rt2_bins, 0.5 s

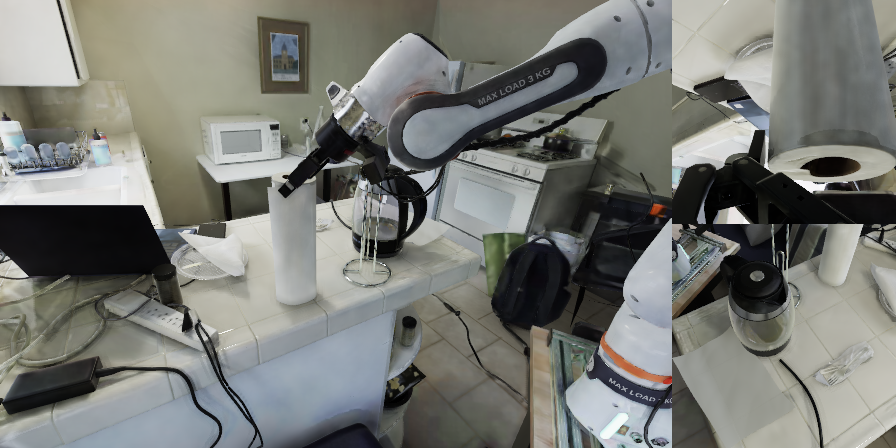R 659 181 258, 65 17 -74, -27 96 -2, 88. Camera 275 674 468, 45 -79 -42, -86 -50 3

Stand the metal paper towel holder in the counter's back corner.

0 87 112 170 128 129 128 0
